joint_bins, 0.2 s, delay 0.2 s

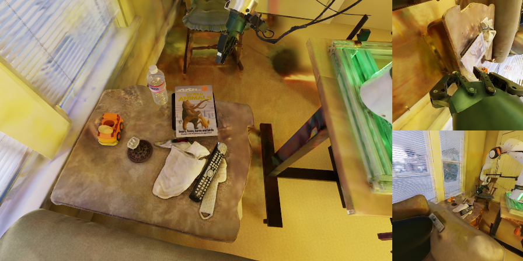R joints -16 53 -24 -112 77 119 -70, 457 -231 136, 31 56 -77, 38 67 64, 46. Camera 496 383 721, 4 -45 -89, -100 -9 0

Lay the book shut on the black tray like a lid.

126 127 130 128 127 129 128 134
